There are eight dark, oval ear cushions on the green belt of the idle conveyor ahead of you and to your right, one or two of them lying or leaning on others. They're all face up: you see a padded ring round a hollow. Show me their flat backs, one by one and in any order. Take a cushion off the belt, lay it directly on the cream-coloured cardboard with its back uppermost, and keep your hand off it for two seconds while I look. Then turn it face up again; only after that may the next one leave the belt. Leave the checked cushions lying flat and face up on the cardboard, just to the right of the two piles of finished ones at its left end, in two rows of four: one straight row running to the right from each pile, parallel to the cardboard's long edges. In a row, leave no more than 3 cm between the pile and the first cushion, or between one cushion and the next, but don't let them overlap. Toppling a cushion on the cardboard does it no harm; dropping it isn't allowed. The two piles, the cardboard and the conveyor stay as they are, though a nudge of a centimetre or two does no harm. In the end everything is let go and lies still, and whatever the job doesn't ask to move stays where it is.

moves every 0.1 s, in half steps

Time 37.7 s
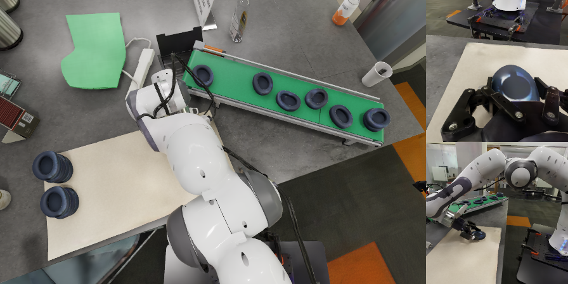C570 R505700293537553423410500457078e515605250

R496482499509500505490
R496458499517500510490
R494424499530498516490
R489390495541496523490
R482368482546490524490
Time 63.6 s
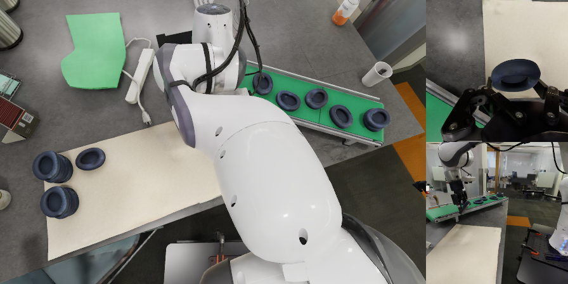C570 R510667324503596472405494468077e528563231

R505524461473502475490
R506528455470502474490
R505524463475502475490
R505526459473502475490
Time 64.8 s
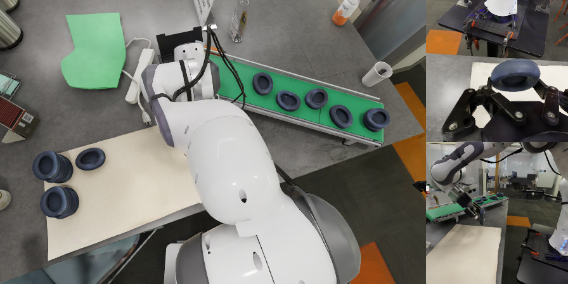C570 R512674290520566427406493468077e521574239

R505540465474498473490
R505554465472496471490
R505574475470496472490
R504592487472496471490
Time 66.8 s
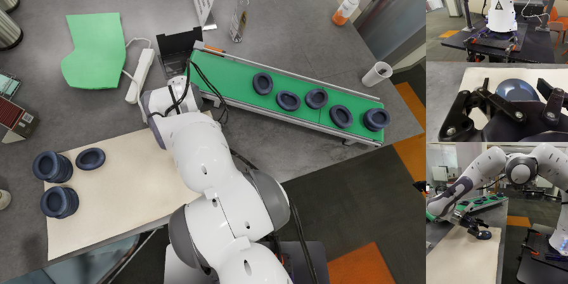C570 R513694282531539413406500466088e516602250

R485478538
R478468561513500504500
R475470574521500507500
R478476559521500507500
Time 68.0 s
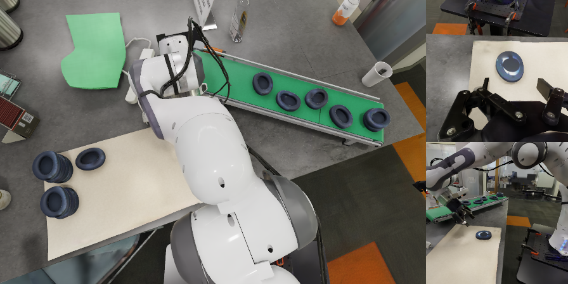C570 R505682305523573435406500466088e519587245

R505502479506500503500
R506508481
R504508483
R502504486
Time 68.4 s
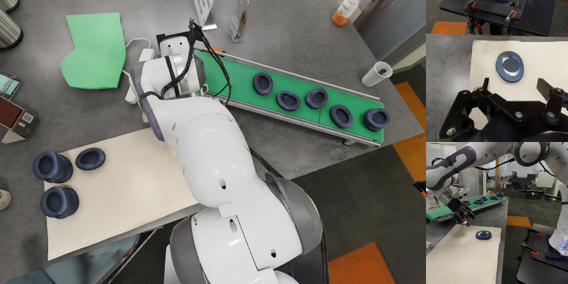C570 R505682305523574437406500467088e519584244

R502502484
R504502481
R508508481
R508512485
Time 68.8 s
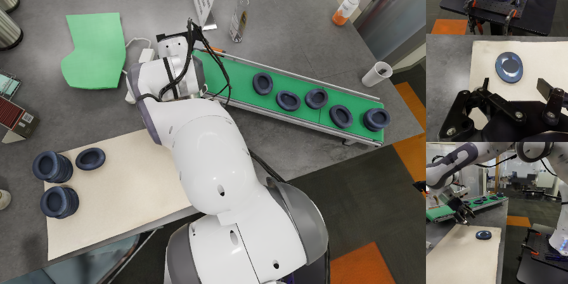C570 R505681304523575438406501466088e518581242

R505514491
R501510496
R496504501
R495500505
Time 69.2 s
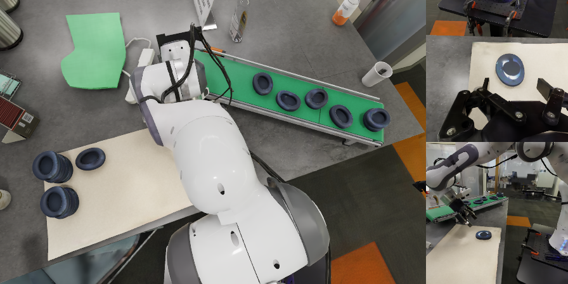C570 R506682302523574437406500466088e518581242

R497500506
R497500506
R499500506
R499500506
R499500506
R499500504
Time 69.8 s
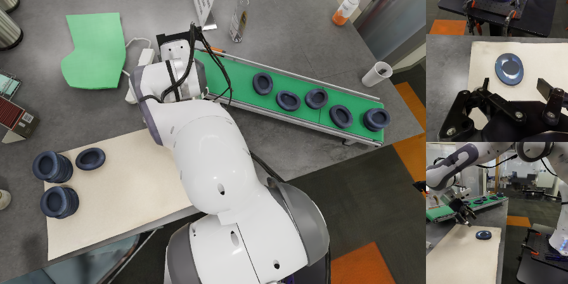C570 R505682302522575437406500466088e518581242

hold
hold
hold
hold
hold
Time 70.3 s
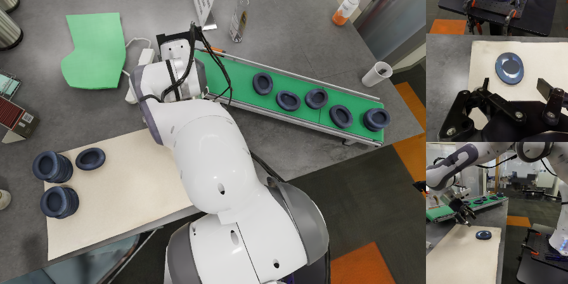C570 R505682303522575438406500466088e518581242

hold
hold
hold
R500496498
R500496498
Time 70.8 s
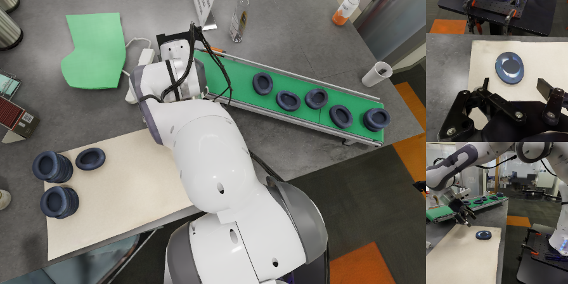C570 R505682303522575437406500466088e518581242

hold
hold
hold
hold
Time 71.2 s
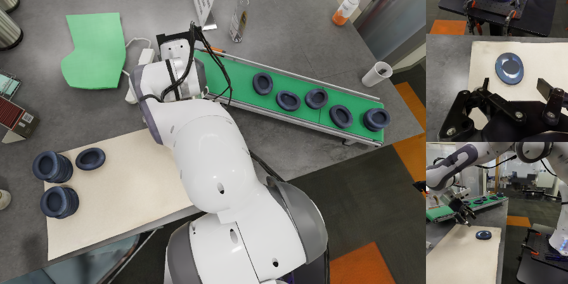C570 R505682303522574437406500466088e518581242

hold
hold
hold
hold
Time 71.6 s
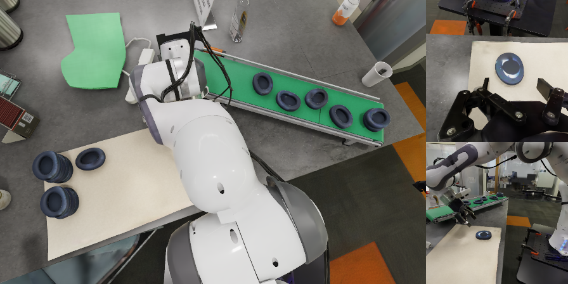C570 R505682303522574437406500466088e518581242

hold
hold
hold
hold
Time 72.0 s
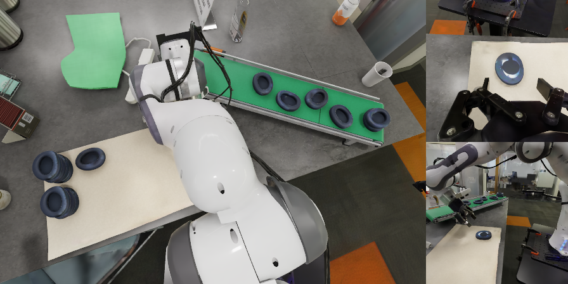C570 R505682303522574437406500466088e518582242

hold
hold
hold
hold
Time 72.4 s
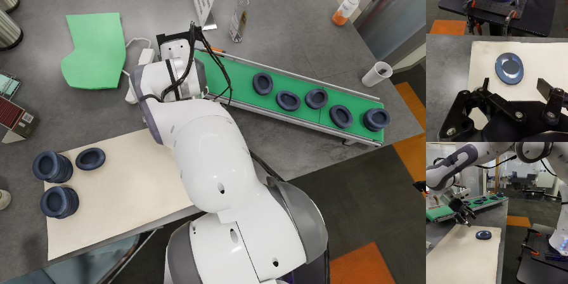C570 R505682303522574437406500466088e518582242

hold
R501518492496496497500
R500536484489492495500
R499554480485488494500
R501566478483484492500
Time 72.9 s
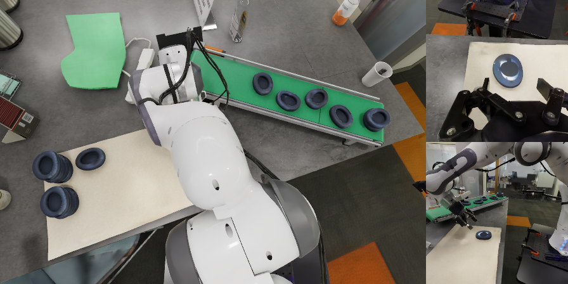C570 R504686300524571434406499465088e517585244

R505570479483482490500
R509566479482480488500
R519554473482482486500
R524540469484484488500
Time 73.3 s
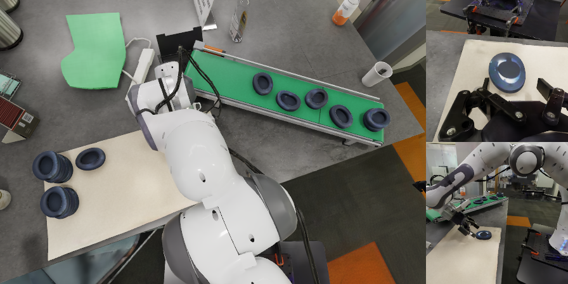C570 R504697294530563428408498460088e514594247

R524522481491488489500
R525510478493490491500
R527500478495490491500
R529498474495490493500
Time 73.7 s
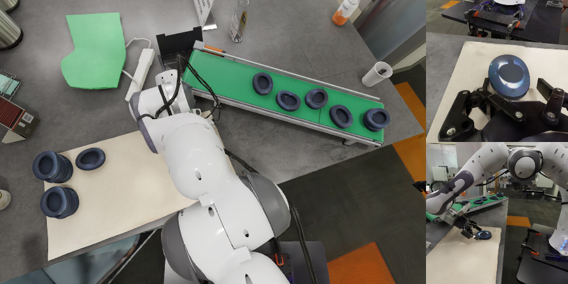C570 R506700291533558425409498459088e514597247

R525498477497492492500
R525498475497492492500
R525498477497492492500
R525496477497492494500
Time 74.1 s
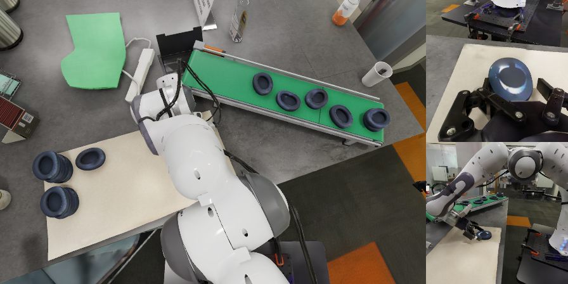C570 R507701288533556424409498459088e513597247

R527496476497492494500
R527494474497492494500
R527494474497492494500
R524492481499492494500
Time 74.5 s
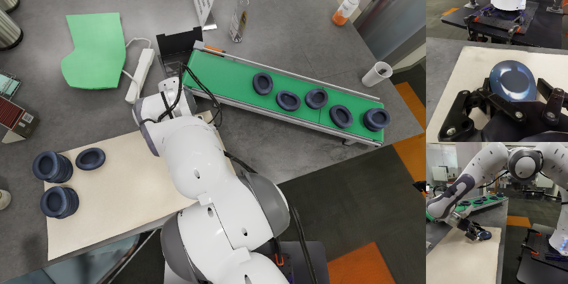C570 R509702286534554423409498459088e513597247

R520490485501492496500
R517488490501492496500
R517486492503492496500
R517486494503492496500
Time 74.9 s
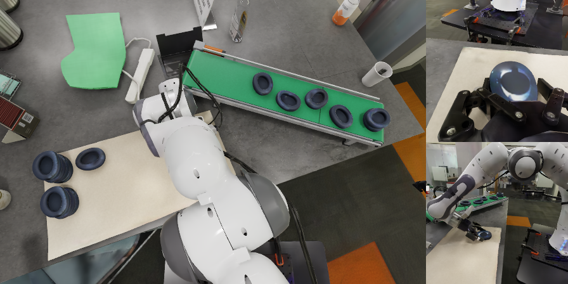C570 R509702285534553422409498459088e513597247

R517486494503492496500
R513490492502492498500
R511496492
R509502495
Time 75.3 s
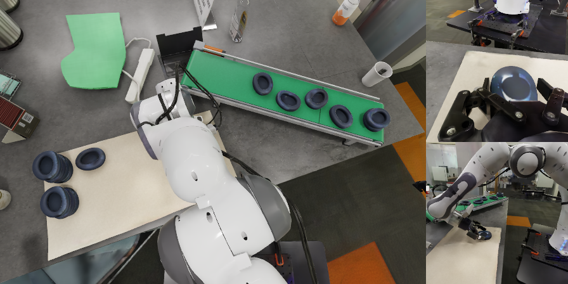C570 R510700284538553424411500455088e513594246

R508506497
R504506501
R502504502
R499502504
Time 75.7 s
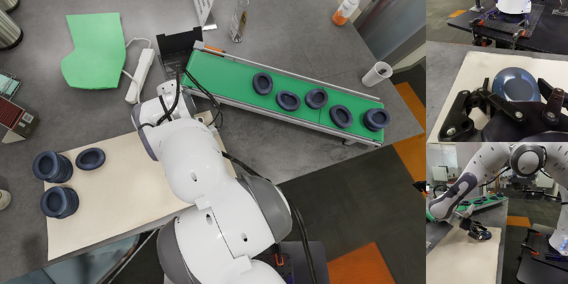C570 R511700284538553424411500455088e512593245

R496502503
R496502503
R496502503
R496502503
R496502503
R496500503
R496502503
R496502503
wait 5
R500502500500502500460
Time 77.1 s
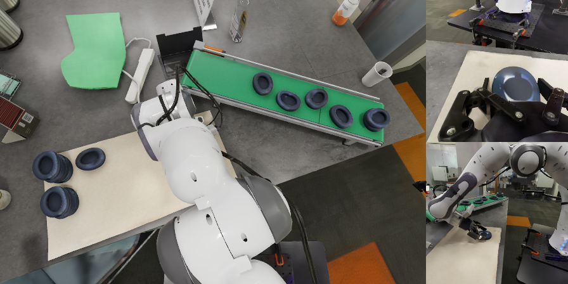C570 R511700284538553425411500455087e512593245

R500502500500502500460
R500502500500502500460
R500502500500502500460
R500502498500502500460
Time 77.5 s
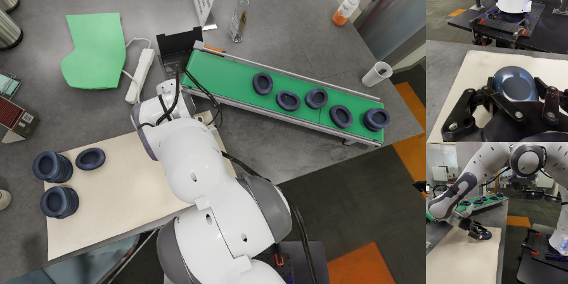C570 R511700284538554425411500455077e512593245

R500502498500502498460
R500502498500502498460
hold
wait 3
R500480498508502503490
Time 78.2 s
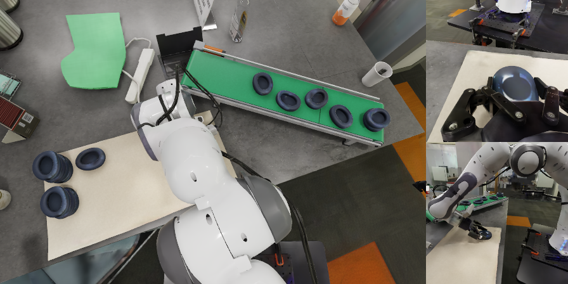C570 R511700284538554425411500455077e513593245

R500458500515500508490
R496424499528500514490
R494392497539498521490
R482374486546492524490
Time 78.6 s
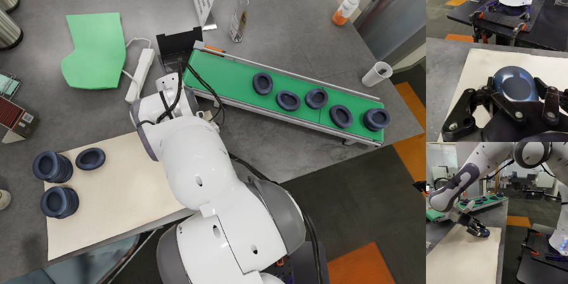C570 R509694288534564431411500455077e514584241

R474372473548486528490
R461398461548478526490
R455424451546470524490
R449454448541464523490
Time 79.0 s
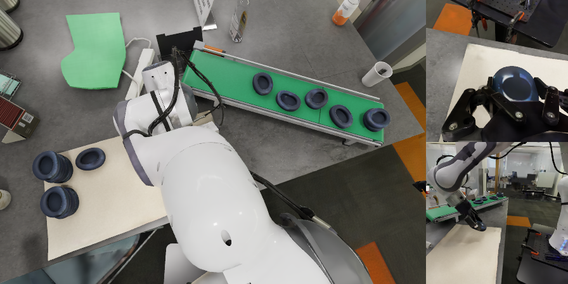C570 R501681288529582450414499449077e519564227

R441476449537460523490
R437486454536458526490
R436488458534456526490
R436486462532454528490
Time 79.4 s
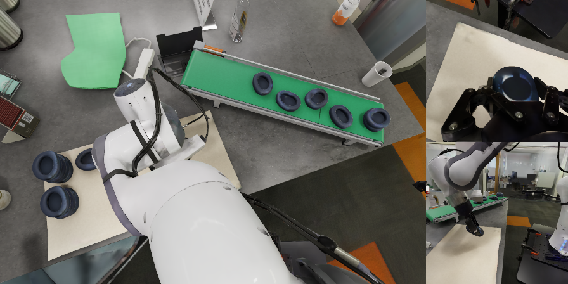C570 R488681285525592470423500436077e521555216

R437484464530452530490
R435482466528450533490
R435482466528450533490
R435482466527450533490
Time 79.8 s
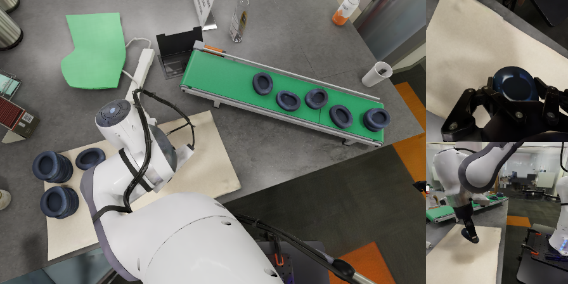C570 R474681283514598487437498422077e524551210

R433482464527450533490
R431482465525450535490
R429482463523450537490
R426482461519452538490
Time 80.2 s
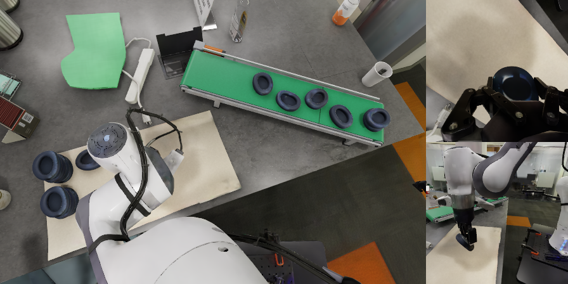C570 R461681281499600500454499411077e525548206

R426482461517452540490
R427482463515452540490
R427482465515454540490
R430482471515454538490
